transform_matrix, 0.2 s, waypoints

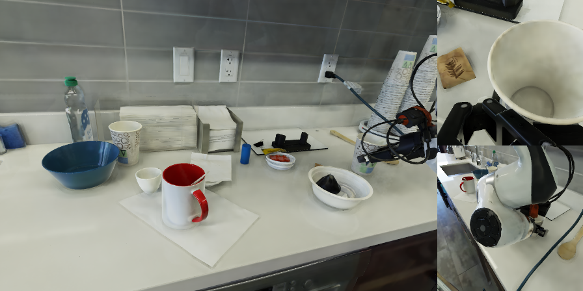R 443 -321 52, 79 -3 -61, -4 -100 0, 78. Camera 217 506 395, 67 -60 -44, -64 -77 8
matrix: 0.610 -0.040 0.791 0.443 -0.022 -0.999 -0.034 -0.321 0.792 0.003 -0.611 0.052; gripper: 0.078

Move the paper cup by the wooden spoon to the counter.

matrix: 0.614 -0.040 0.788 0.444 -0.027 -0.999 -0.030 -0.320 0.789 -0.003 -0.615 0.049; gripper: 0.084
